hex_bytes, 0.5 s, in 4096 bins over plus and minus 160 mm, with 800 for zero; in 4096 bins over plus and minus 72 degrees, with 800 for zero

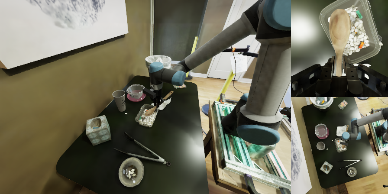R 68 502 564, 5 100 4, -69 0 72, 18. Camera 643, -1 61 79, 100 2 0

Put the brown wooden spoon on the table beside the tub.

5A35F085E8018BC7BDFFF
